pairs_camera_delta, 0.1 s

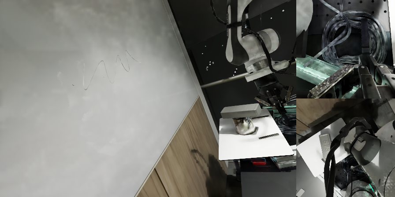R 540 49 579, 27 93 -25, -74 37 57, 12. Camera 435, -42 -89 -18

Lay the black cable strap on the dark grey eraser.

position x=-30 y=-52 z=-8 rotation rx=-3.2 ry=-4.0 rz=-1.2 grip=-11
